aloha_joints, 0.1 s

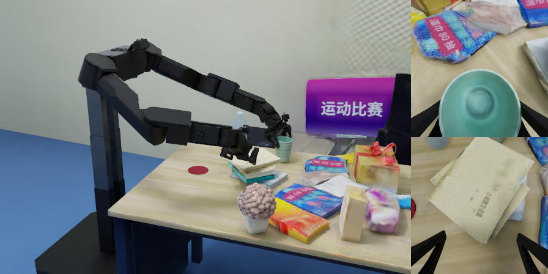R joints -65 22 71 -48 -53 55 36, 568 -78 123, 11 60 -79, 98 -18 0, 99. L joints 60 -28 -62 33 56 -30 -26, 675 252 88, 59 -40 -70, -56 -83 0, 78. Camera 977 -1674 820, -31 88 -34, 94 34 0
[1.040, -0.481, -1.086, 0.581, 0.974, -0.523, -0.461, 0.78, -1.133, 0.382, 1.241, -0.832, -0.930, 0.963, 0.620, 0.99]

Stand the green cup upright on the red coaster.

[1.040, -0.477, -1.091, 0.580, 0.972, -0.528, -0.458, 0.72, -1.133, 0.382, 1.241, -0.832, -0.930, 0.963, 0.620, 1.00]
